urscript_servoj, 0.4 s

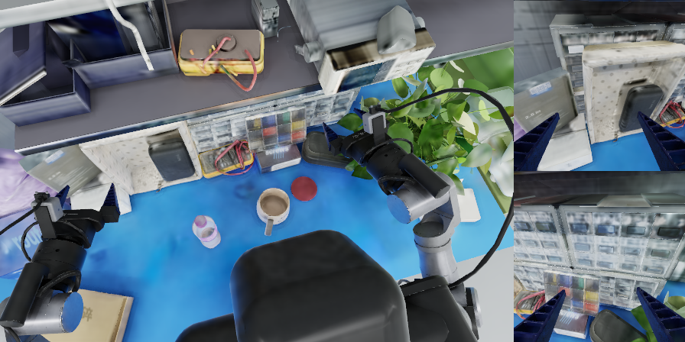R joints -2 -31 -21 -135 -44 56 -91, 469 -299 308, 95 20 -24, 21 -98 0, 93. L joints 10 41 29 -135 58 49 91, 438 331 316, 93 -23 -27, -23 -97 3, 103. Camera 88 27 1021, 38 -10 -92, -26 -97 0
servoj([-0.0317, -0.5423, -0.3589, -2.3592, -0.7727, 0.9762, -1.5848]) # right
rq_move(25) # right
servoj([0.1706, 0.7093, 0.5102, -2.3480, 1.0204, 0.8487, 1.5925]) # left
rq_move(0) # left

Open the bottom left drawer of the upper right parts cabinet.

servoj([-0.1698, -0.3425, -0.1701, -2.2203, -0.4300, 0.9112, -1.5622]) # right
rq_move(84) # right
